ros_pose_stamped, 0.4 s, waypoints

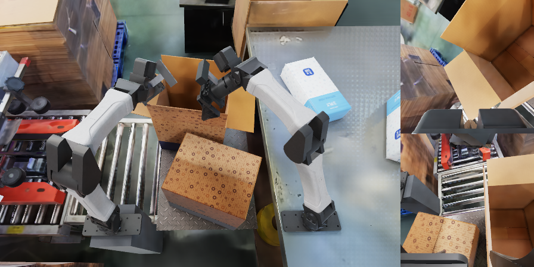R 358 15 502, -4 71 -70, 98 -13 -18, 71. L 438 252 504, 70 1 -71, -58 -58 -57, 0. Camera -122 46 1212, 48 -1 -88, -2 -100 0
right_pose: {position: {x: 0.3578, y: 0.0149, z: 0.5018}, orientation: {x: -0.716, y: -0.582, z: -0.227, w: 0.311}}
right_gripper: {position: 0.0714}
left_pose: {position: {x: 0.4378, y: 0.2518, z: 0.5042}, orientation: {x: -0.825, y: 0.421, z: -0.335, w: 0.174}}
left_gripper: {position: 0.0000}

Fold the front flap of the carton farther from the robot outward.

right_pose: {position: {x: 0.3980, y: -0.0358, z: 0.4971}, orientation: {x: -0.781, y: -0.514, z: -0.225, w: 0.274}}
right_gripper: {position: 0.0633}
left_pose: {position: {x: 0.4418, y: 0.2285, z: 0.5002}, orientation: {x: -0.867, y: 0.348, z: -0.343, w: 0.098}}
